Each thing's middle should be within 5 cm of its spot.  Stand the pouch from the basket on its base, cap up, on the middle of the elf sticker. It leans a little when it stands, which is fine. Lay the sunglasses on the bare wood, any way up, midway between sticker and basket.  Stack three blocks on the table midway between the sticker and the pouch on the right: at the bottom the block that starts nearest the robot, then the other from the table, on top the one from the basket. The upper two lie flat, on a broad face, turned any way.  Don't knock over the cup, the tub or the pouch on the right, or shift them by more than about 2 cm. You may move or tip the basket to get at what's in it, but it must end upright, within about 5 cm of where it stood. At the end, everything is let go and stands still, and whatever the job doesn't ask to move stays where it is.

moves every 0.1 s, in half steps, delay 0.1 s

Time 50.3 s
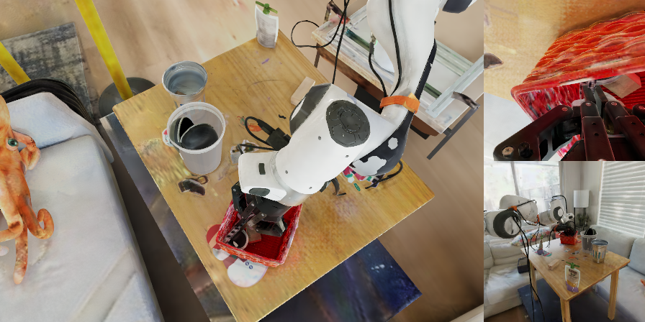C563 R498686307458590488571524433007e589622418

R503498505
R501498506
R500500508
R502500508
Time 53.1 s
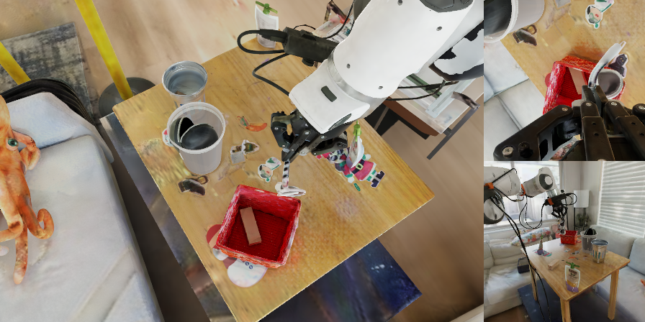C563 R518643325468595498595532496007e598604429

R558524563537450493493
R558540563537450493493
R545564553528460496493
R533582544518472496493
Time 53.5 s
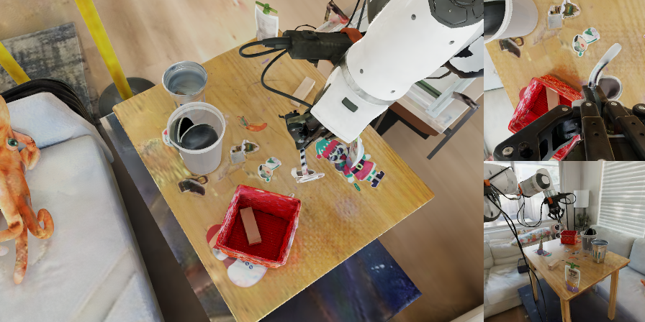C563 R524646332470595508594528519007e600602431

R523594536510480498493
R514576525504486499493
R515574505500488500493
R519570483496490501493
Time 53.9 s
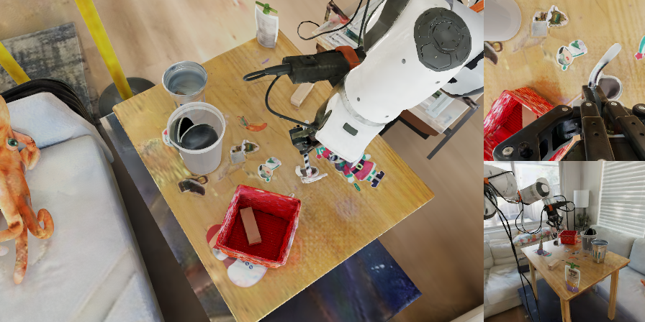C563 R527658337472595515593523529007e601599434

R517556477494492501493
R522560462494494501493
R525562449495496503493
R523556448495496503493
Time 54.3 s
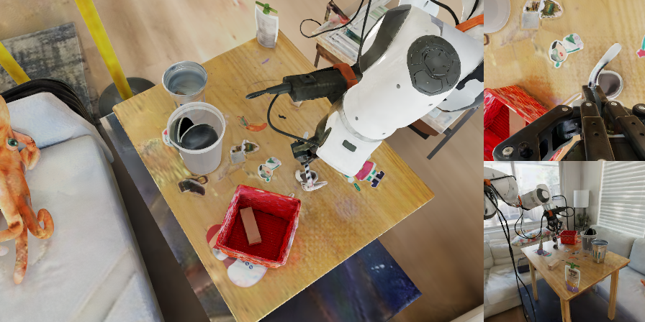C563 R529668335472595514592522532007e601600433

R519560450492494500493
R515556458487494499493
R508550465485494497493
R510544471485496497493
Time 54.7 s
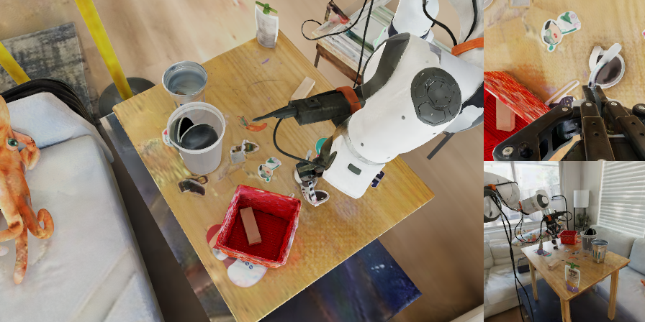C563 R532675330471595513592523533007e601602430

R510534479487496497493
R511530485482496494493
R512526489478496493493
R513526493475494489493
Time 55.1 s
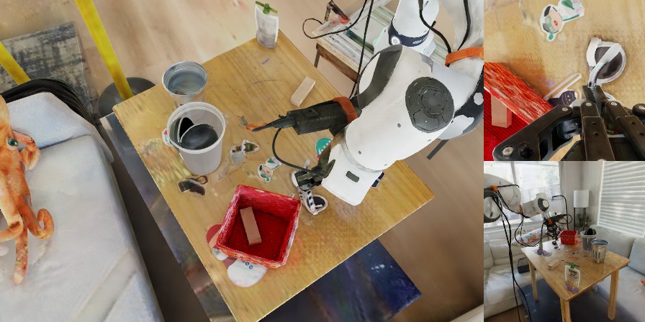C563 R531681326471595508591525533007e600603430

R514522499477494489493
R517518504477492489493
R519516504477490491493
R522510505482492492493
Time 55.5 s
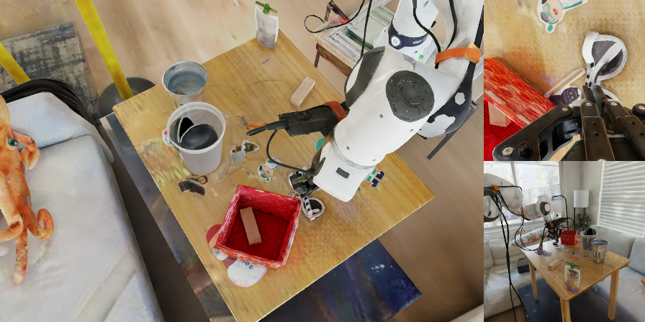C563 R530685325474597500592525531007e599601432

R522504507486492493493
R522500507490494494493
R522496505491494496493
R519496504491494496493
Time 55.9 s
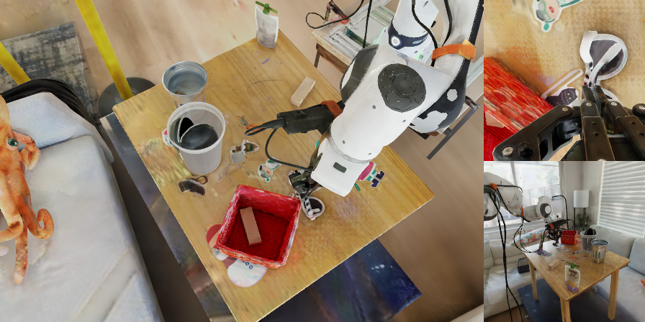C563 R531686325476597496592524531007e599600434

R517496502491494496493
R513498505495494497493
R510502508
R507506504
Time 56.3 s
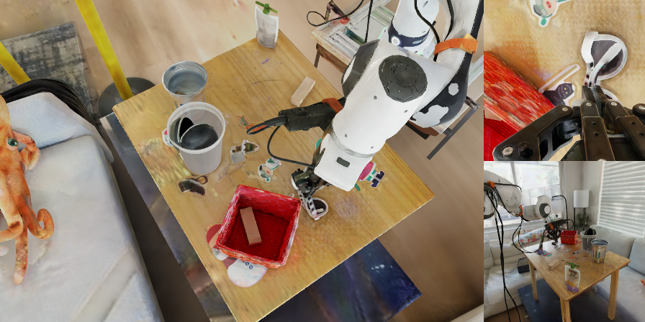C563 R532685325477597493592524532007e600598436

R504506501
R502506500
R498502499
R497500497
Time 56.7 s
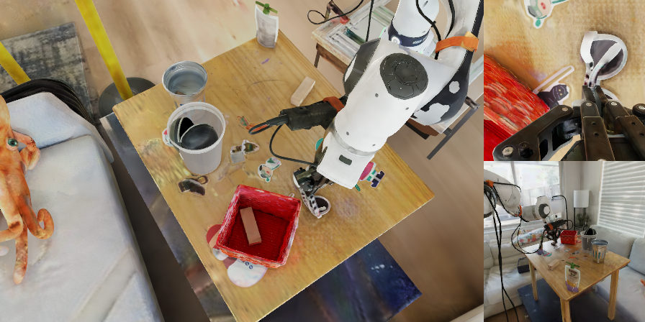C563 R533685326477597492591524533007e600598437

R497500497
R497500497
R497500497
R497500497
R497500497
R497500497
R497500497
R497500497
R497500497
R497500497
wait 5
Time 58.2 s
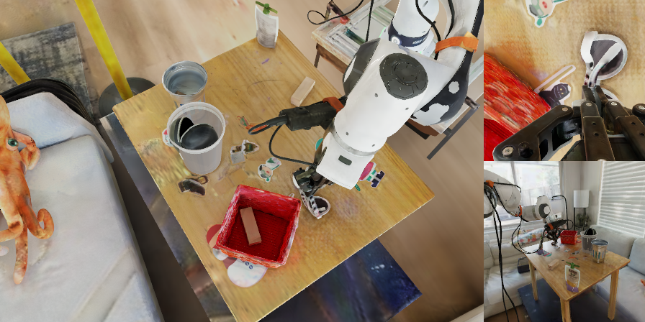C563 R533685325477597492591524533007e600598437

hold
hold
hold
hold
R500498502500500500525
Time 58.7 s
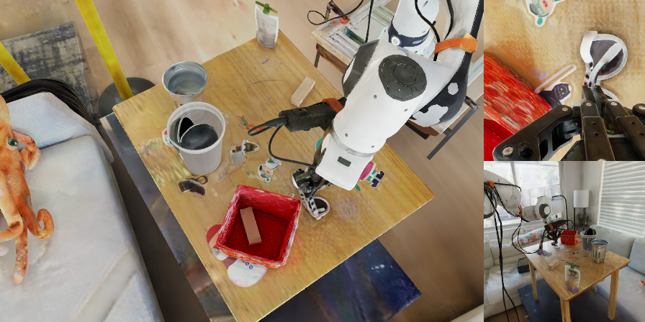C563 R533686325477597492591524533007e600598436

R500498502500500500525
R500498502500500500525
R500500502500500500516
R501500504500500500507
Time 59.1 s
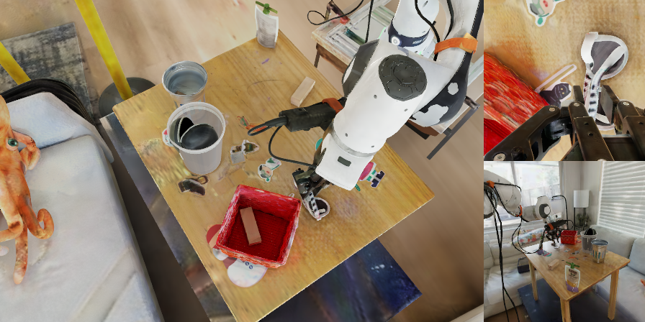C563 R533685325477597492591524533029e600598436

hold
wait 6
R502458501498502499500
R502418501496502499500
R500380500493502497500
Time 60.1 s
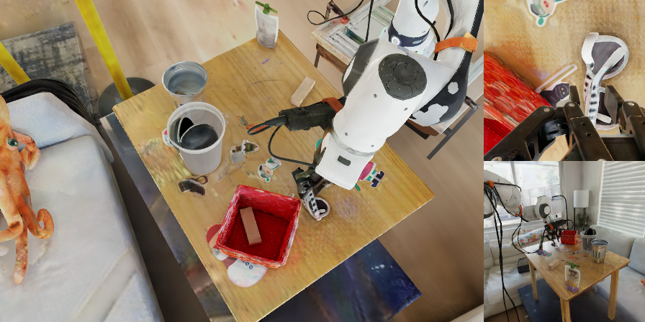C563 R533685325477597492591524533032e600598436

R498358499491502498500
R470386478491504496500
R441426456488504494500
R412478432488504494509
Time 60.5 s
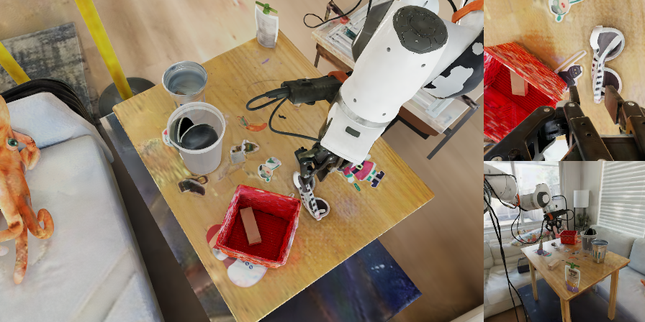C563 R531665325478597488592525530032e601596439

R392518414490502494509
R395538409492502494510
R404542412492502494500
R425530425493502496500
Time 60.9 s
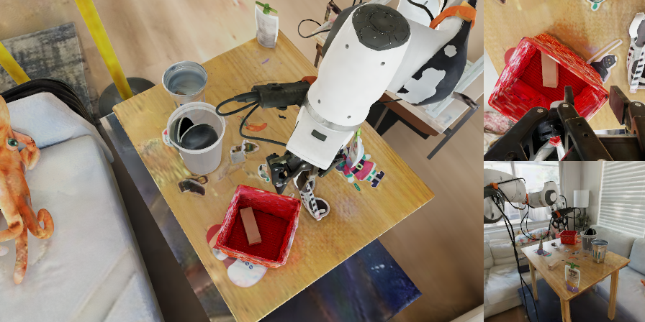C563 R519664317479596484593525527042e595604432

R442518437493502497500
R461508454
R473502465
R483500473
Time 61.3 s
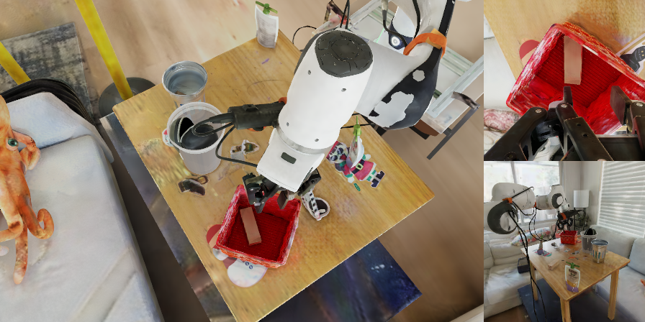C563 R511668311480596482593524526044e588614425

R491500479
R496500482
R499502486
R501504487
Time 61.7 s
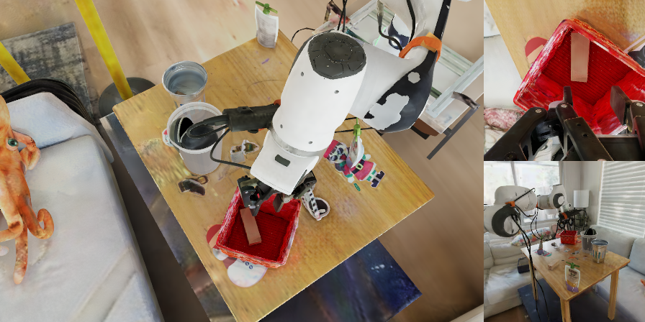C563 R509667309480596481594525525044e587617423

R501504487
R500504490
R498504492
R497502497
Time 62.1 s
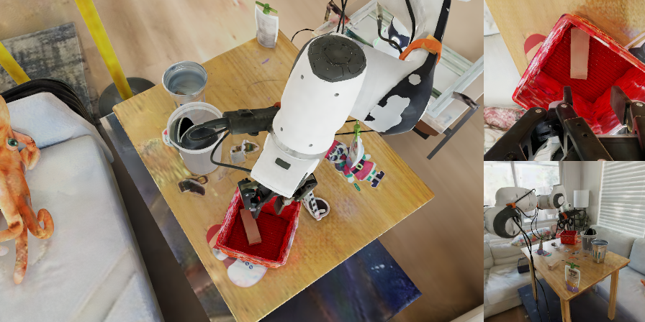C563 R509668308480596481594524525044e587619422

hold
hold
hold
hold
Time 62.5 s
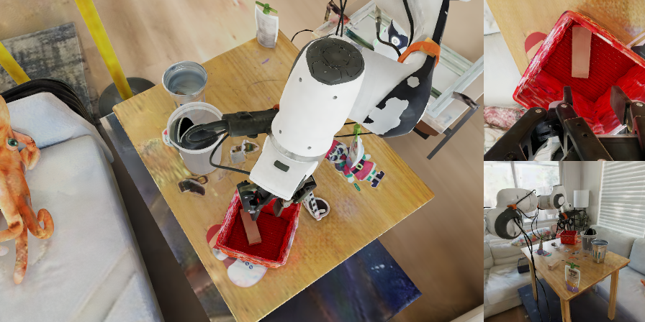C563 R509668307480596480594524525044e586620421

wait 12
R495528497499498496500
R488556491496496493500
R483566488496494491500
R475572481494496493500
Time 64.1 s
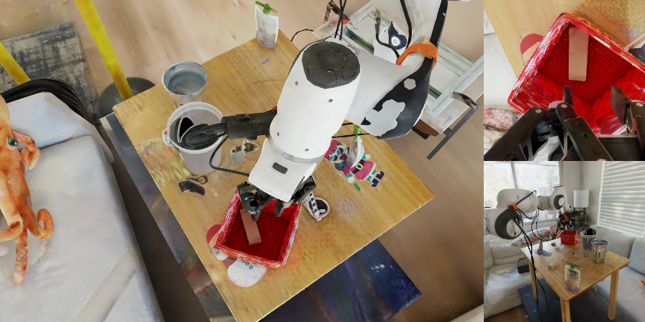C563 R509670308482596481594523526044e586620421

R472570476493498497500
R473564471492498500500
R478556468492498500500
R481546470492498500500
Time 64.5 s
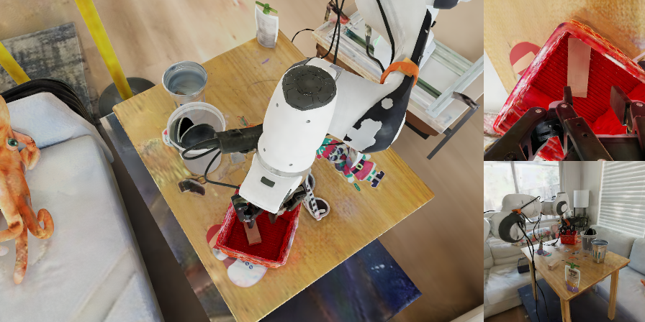C563 R507681307486597482594519528044e584624420

R482530475492500500500
R482522475492500502500
R480518476492500502500
R480520476492500502500
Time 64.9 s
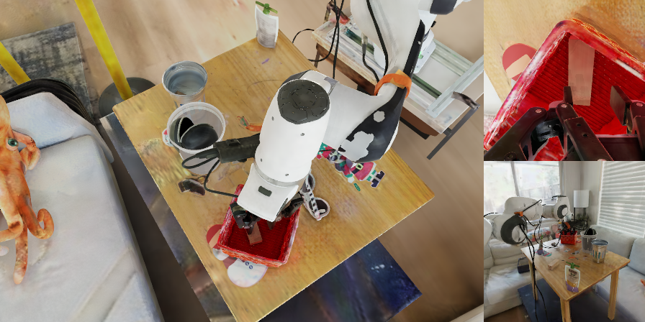C563 R507686306486597481594519528044e583627419

R480522476492500502500
R480524476492500502500
R480524476492500502500
R480520476492500502500
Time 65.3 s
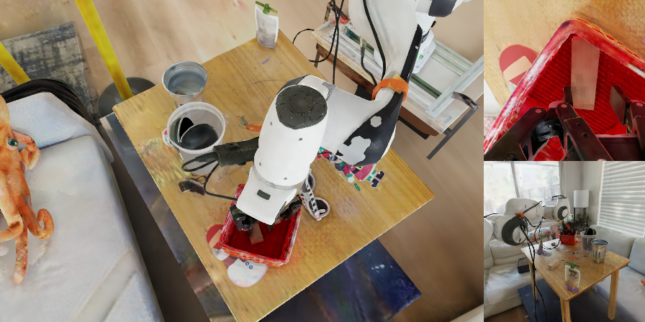C563 R507689305486597481594519528044e583628418

R480514478492500502500
R480508478492500502500
R483504479492500502500
R483504479492500502500
